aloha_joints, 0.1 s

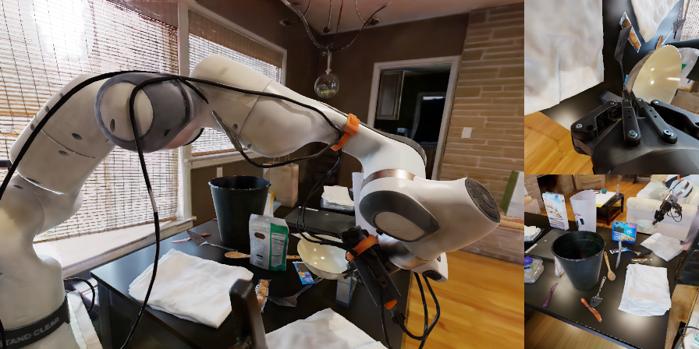R joints -46 42 -2 -77 38 95 -43, 551 -371 184, 23 62 -75, 19 72 67, 6. Camera 6 -610 534, 69 69 -20, 71 -70 3
[-0.806, 0.738, -0.037, -1.346, 0.666, 1.665, -0.755, 0.06]

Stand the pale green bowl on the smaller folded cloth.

[-0.845, 0.722, -0.092, -1.449, 0.592, 1.739, -0.895, 0.00]
